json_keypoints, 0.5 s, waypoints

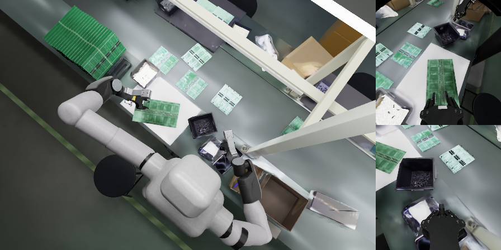R 335 -9 62, 36 46 -81, 79 -62 0, 0. L 213 469 105, 25 -44 -86, -87 -50 0, 32. Camera 66 52 1377, 16 12 -98, 63 -77 1
{"right": {"points": [292.2, -64.7, 159.8, 327.6, -3.3, 62.4, 343.3, -15.7, 62.4]}, "left": {"points": [183.0, 521.5, 208.3, 190.4, 456.3, 104.5, 235.6, 482.0, 104.6]}}

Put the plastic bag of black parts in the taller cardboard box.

{"right": {"points": [303.1, -58.4, 124.2, 336.3, 5.1, 27.4, 352.5, -6.6, 27.4]}, "left": {"points": [183.2, 521.6, 208.4, 190.1, 456.0, 104.6, 236.3, 482.4, 104.7]}}
